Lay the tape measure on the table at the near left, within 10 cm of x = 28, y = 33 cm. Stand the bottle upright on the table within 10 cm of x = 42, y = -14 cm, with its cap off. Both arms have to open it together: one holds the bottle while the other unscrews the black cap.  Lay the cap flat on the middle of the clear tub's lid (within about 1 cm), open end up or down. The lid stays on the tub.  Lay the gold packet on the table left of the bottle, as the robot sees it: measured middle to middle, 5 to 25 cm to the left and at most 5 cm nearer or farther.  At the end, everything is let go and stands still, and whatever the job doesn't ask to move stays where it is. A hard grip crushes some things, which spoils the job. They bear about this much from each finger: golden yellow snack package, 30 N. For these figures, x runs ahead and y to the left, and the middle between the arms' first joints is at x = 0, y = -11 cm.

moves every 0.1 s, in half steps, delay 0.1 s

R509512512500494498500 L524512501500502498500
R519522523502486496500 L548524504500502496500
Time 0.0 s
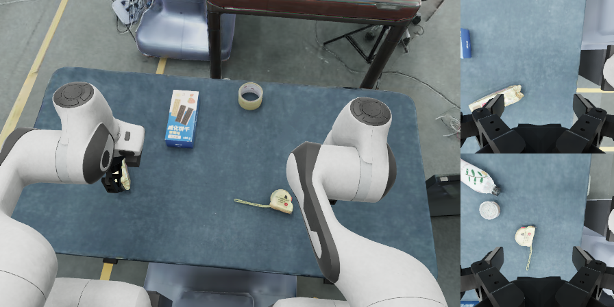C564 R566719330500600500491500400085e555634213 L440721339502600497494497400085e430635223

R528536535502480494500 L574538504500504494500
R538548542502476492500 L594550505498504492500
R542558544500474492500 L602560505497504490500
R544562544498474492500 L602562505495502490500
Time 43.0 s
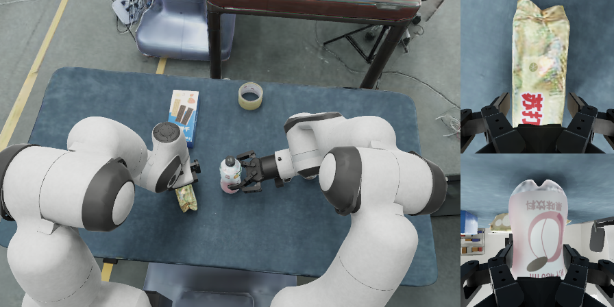C564 R507775358405529489512500401060e573653305 L468790361500600500406500467072e442636297

L508368496
L522340493
L532330490
L541334486
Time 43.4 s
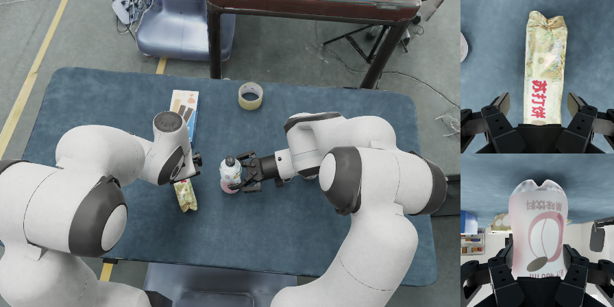C564 R507775358405529489512500401060e573653305 L470776362499600500406499465072e441632286

L547342484
L555352481
L561356481496504496500
L575366480496504496500
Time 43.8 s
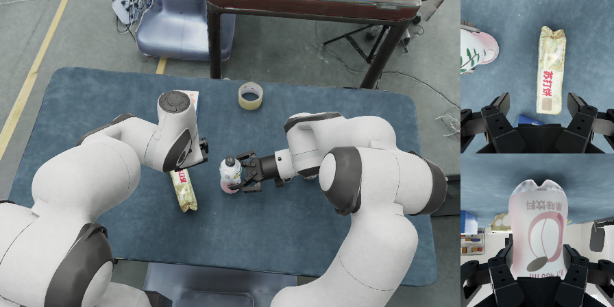C564 R507775358405529489512500401060e573653305 L476753362498600501406498466072e440627269

L589374479496502496500
L599404477496500494500
L603432477496500494500
L597456475494500494500
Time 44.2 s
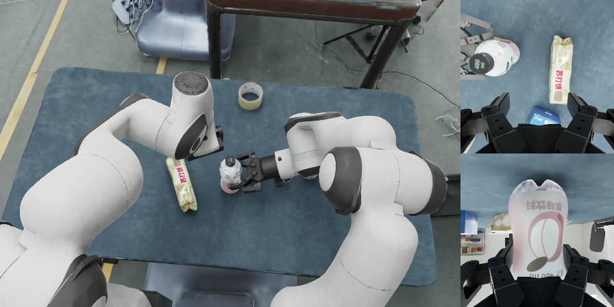C564 R507775358405529489512500401060e573653305 L488736362498600503406498467072e440627262

L571476478492500496500
L561490483492500496500
L555502487492498496500
L553506487492500496500
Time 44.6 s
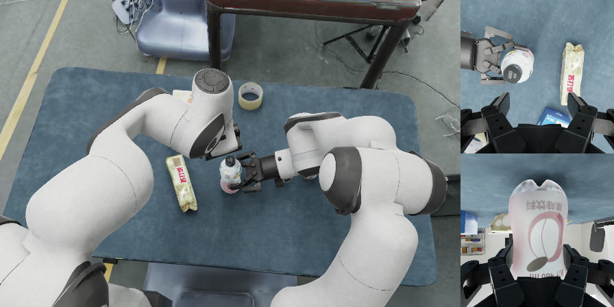C564 R507775358405529489512500401060e573653305 L498732360498600503406499467072e441627262

L551506487492500496500
L546504490492500496500
L540502492494500496500
L536500492494500496500
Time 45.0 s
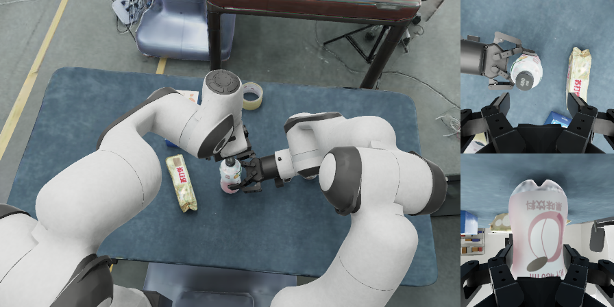C564 R507775358405529489512500401060e573653305 L503734359498600502406499466072e443627265

L534498490494500498500
L536498490
L534498490
L526498491
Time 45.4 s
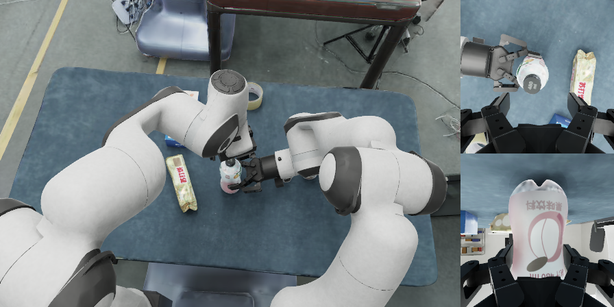C564 R507775358405529489512500401060e573653305 L506734359499600501406499466072e443627267

L518498493
L512496493
L512494493
L510494493
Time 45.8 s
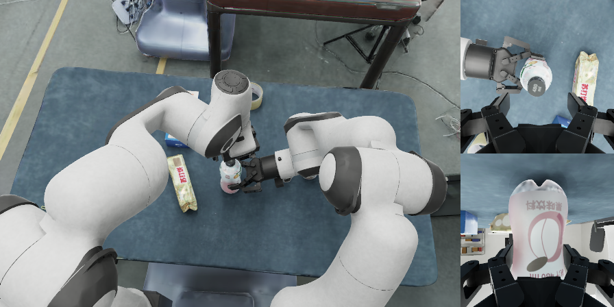C564 R507775358405529489512500401060e573653305 L508734359499600501406500466072e444628268

L510494493
L508496492
L506498494
L504498496
hold
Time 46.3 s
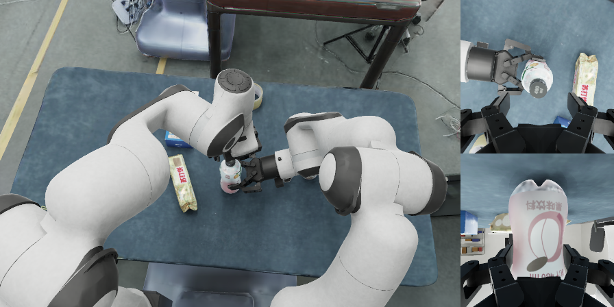C564 R507775358405529489512500401060e573653305 L509734358499600500406499467072e444628268

hold
hold
hold
L500518500500500498480
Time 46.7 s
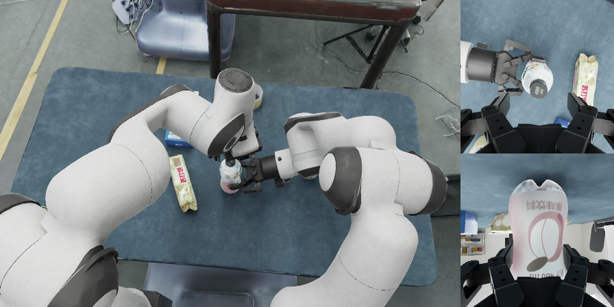C564 R507775358405529489512500401060e573653305 L509734358499600500406499467072e444628268

L498532502500500498480
L498538502500500498481
L500542504502502498495
L500538502
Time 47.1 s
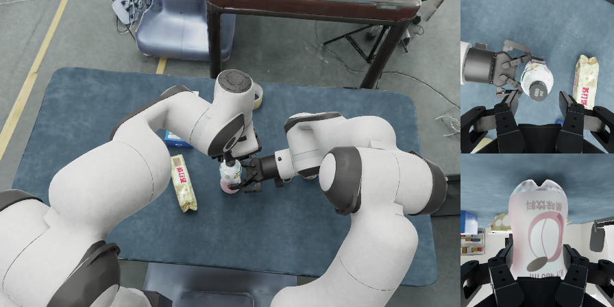C564 R507775358405529489512500401060e573653305 L509737358499600498406498466052e445628270

L498534502
L496528502
L496526502
L494524502506502500500
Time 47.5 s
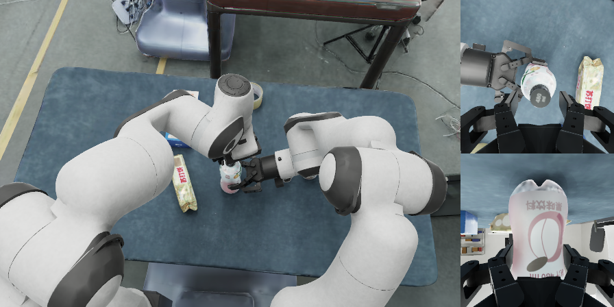C564 R507775358405529489512500401060e573653305 L510741358500600497406499466052e445628273

L494524502506502500500
L494520502506502500500
L494514502506502502500
L494510504506502502500
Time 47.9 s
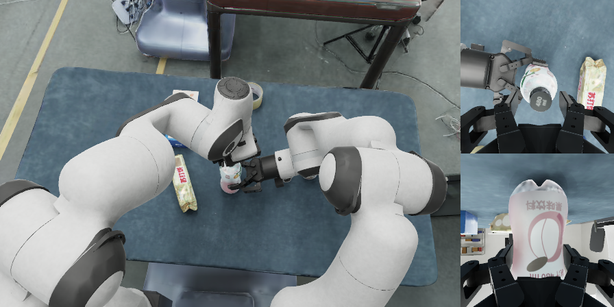C564 R507775358405529489512500401060e573653305 L510744358500600497406499466052e445629274

L494506504506502502500
L494506504506502502500
L494506504506502502500
L492506504506502502500
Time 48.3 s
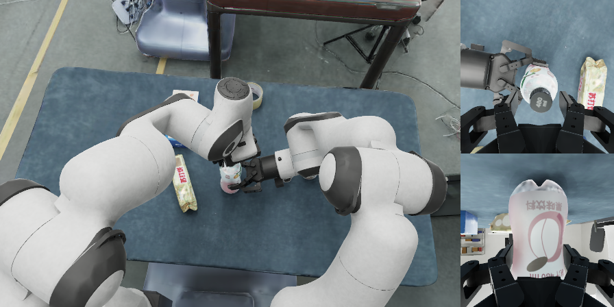C564 R507775358405529489512500401060e573653305 L510744358500600497406499466052e446629274

L492504502
L494502500
L496498500
L496496500
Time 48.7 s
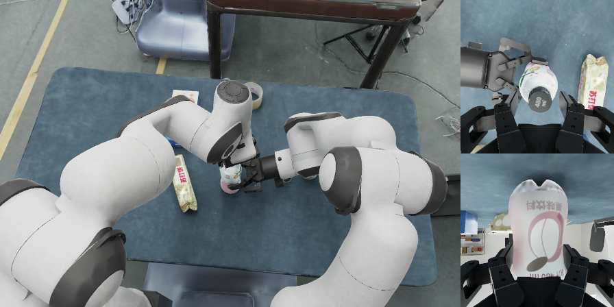C564 R507775359405529489512500401060e573653305 L509745359500600499406499467052e446629274

L498496500
L498496500
L498496498
L498496498
L498496498
L498496498
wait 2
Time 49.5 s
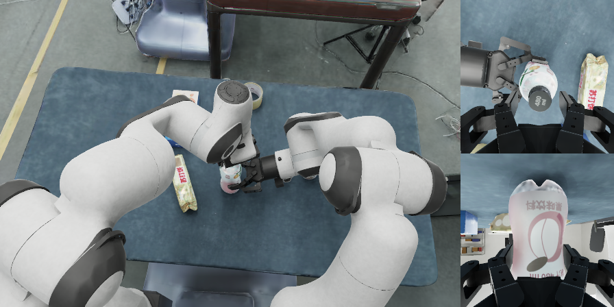C564 R507775359405529489512500401060e573653305 L509745359500600499406499467052e445629274

hold
hold
hold
hold
L500500500500500500460
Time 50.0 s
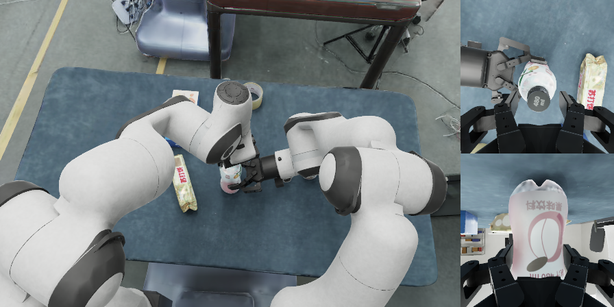C564 R507775359405529489512500401060e574653305 L509745359499600500406499467052e445629273

L500500500500500500460
L500500500500500500460
L500500500500500500463
L500500500500500500472
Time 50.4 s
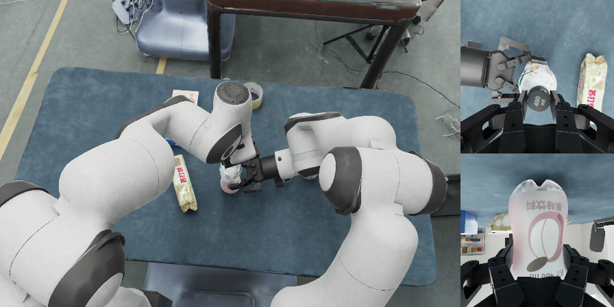C564 R507775358405529489512500401060e573653305 L509745359499600500406499467029e445629273

L500500500500500500472
L500500500500500500472
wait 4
L500500500500476500490
L500500500500452500490
L500500500500418500490
